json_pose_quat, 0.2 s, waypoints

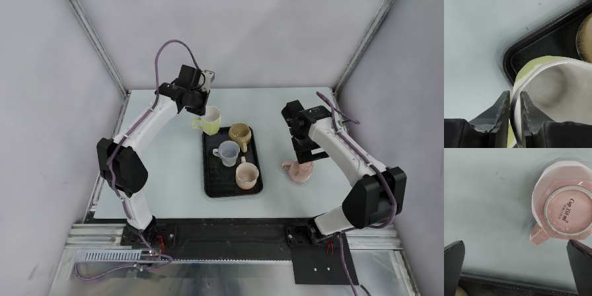R 290 -269 156, 23 -48 -85, -97 -14 -19, 86. L 439 108 204, 59 -28 -76, -42 -91 0, 8. Camera -119 12 854, 51 2 -86, 1 -100 -2
{"right": {"position": [0.290, -0.269, 0.156], "rotation": [0.103, 0.711, -0.647, 0.256], "gripper": 0.086}, "left": {"position": [0.439, 0.108, 0.204], "rotation": [0.076, 0.915, -0.201, 0.340], "gripper": 0.008}}

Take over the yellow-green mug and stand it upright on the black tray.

{"right": {"position": [0.257, -0.290, 0.143], "rotation": [0.196, 0.721, -0.624, 0.228]}, "left": {"position": [0.446, 0.100, 0.212], "rotation": [0.088, 0.908, -0.196, 0.361], "gripper": 0.000}}
